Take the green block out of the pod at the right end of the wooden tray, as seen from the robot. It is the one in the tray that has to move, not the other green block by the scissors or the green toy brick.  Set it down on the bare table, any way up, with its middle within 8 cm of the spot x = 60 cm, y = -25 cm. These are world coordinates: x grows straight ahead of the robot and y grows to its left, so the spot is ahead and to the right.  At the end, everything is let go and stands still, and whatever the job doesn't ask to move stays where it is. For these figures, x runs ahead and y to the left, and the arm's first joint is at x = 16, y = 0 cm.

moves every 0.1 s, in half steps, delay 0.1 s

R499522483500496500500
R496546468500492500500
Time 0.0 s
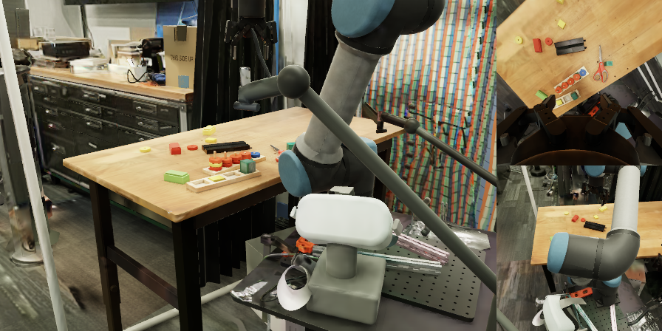C518 R503528577498600502598502519085

R494582442498484499495
R493610425498476499495
R492632411498472499491
R491646406498468499491
R491654406500466497490
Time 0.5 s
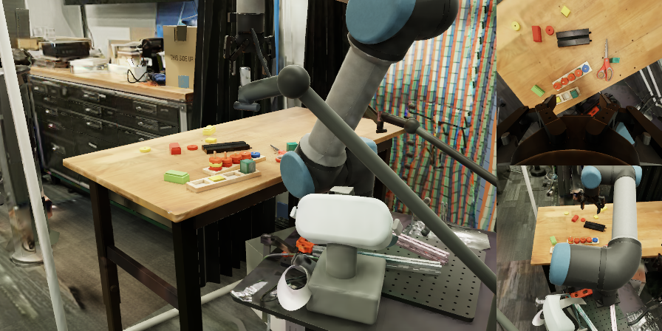C518 R502539569498600502596502527081

R493658407500466497492
R493662413500466497491
R495666417500466497493
R496662428497466497491
R497656439497466497493
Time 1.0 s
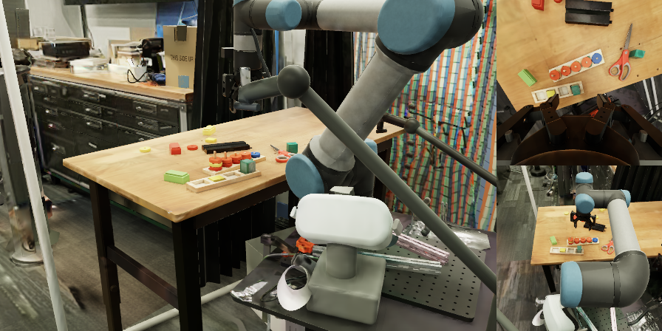C518 R501563556499600501590501544071

R501630456497464497491
R500604469498464499493
R501574480498468499493
R502552489498474499495
R501532493498482499500
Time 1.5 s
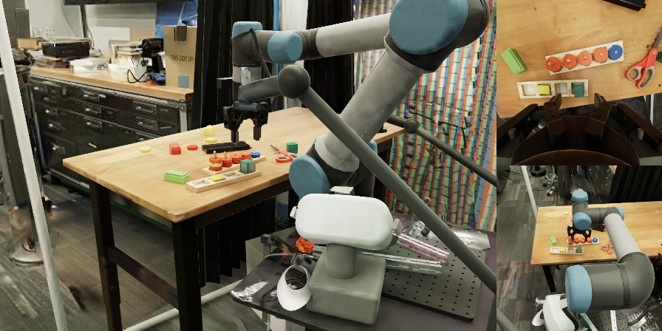C518 R500580550499600500581500559062

R502520494498488499500
R503512497498494499500
R503508497
R503506497
R503506497
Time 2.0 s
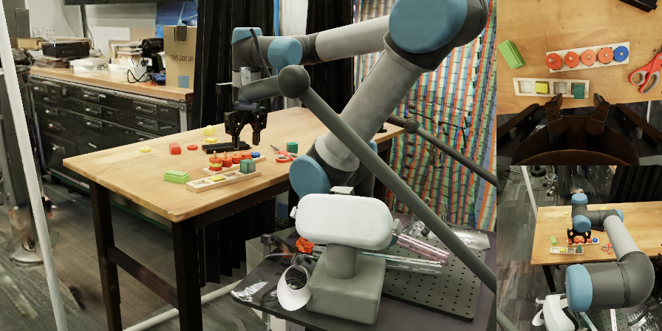C518 R500583549499600500577500564060

R501504498
hold
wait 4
R503516500
R506532500
R506548500
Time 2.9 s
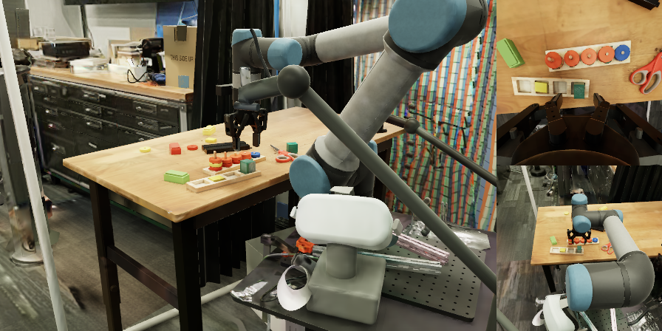C518 R501584549500600500577500564060

R506560500
R503560500
R503558500
R503550500
R502542501
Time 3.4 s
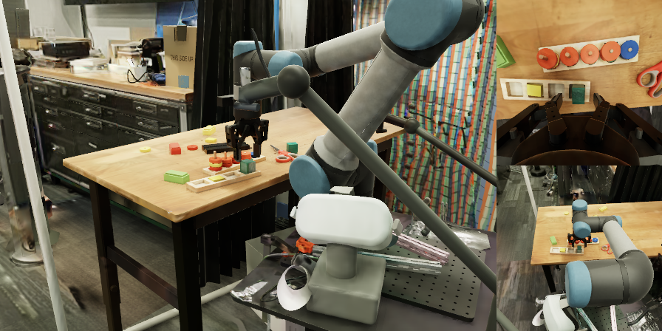C518 R501592549500600500577500564060

R500530500
R500520500
R500512500500500500460
R500506500500500500460
R500504500500500500460
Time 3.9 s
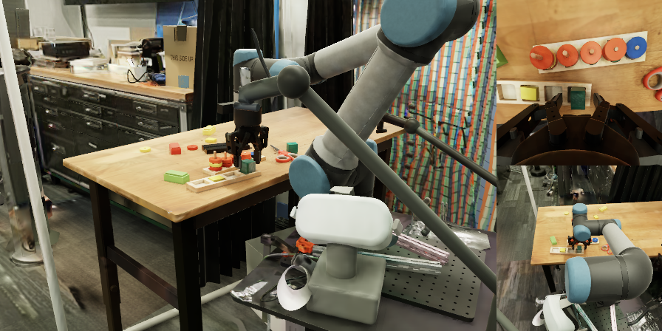C518 R501596549500600500577500564060

hold
R500500500500500500460
R500500500500500500465
R500500500500500500475
R500500500500500500475
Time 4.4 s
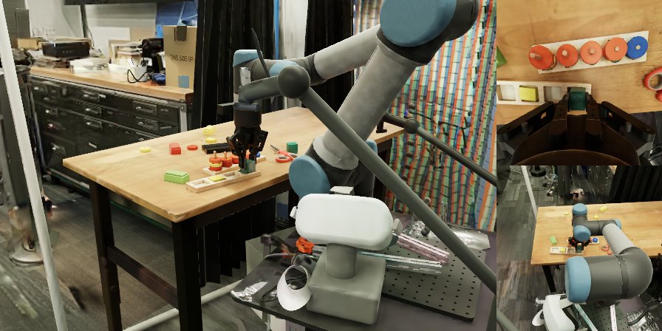C518 R501597549500600500577500564025

R500500500500500500475
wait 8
R500488500
R500476500
R500454500
R500434500
R500432500
R500436500
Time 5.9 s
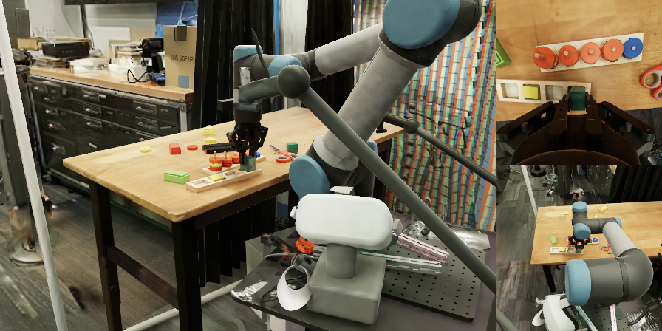C518 R501594549500600499577500564025

R499452502
R499466502
R499478502
R499486502
R499490502
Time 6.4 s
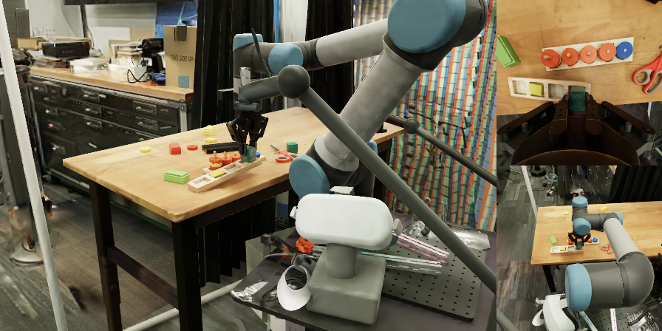C518 R501587549500600499577500564025

R499492502
R499494502
R499496502
hold
hold
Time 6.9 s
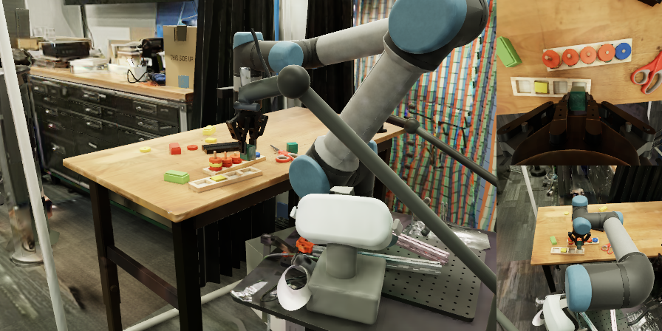C518 R501586549500600500577500564025

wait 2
R504484517
R507468532
R516452577
R522442616
R529446651
R533454673
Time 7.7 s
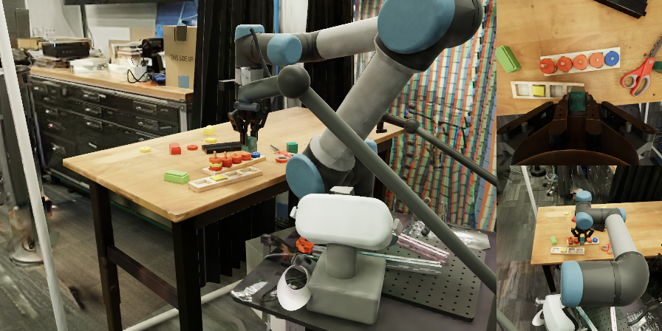C518 R502580557500600500577500564025

R537466687
R539476694
R539484697
R539492700
R540500703
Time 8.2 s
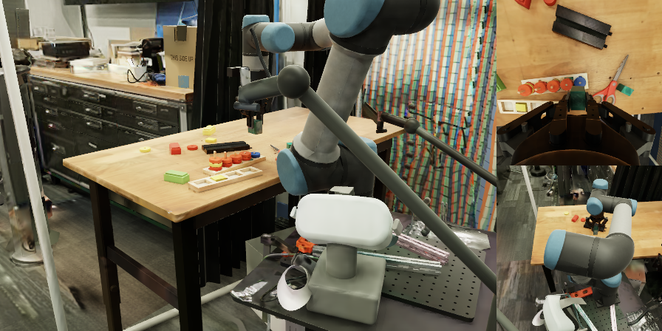C518 R507575584500600500577500564025

R540506703
R540516703
R539522700
R538536698
R538546696
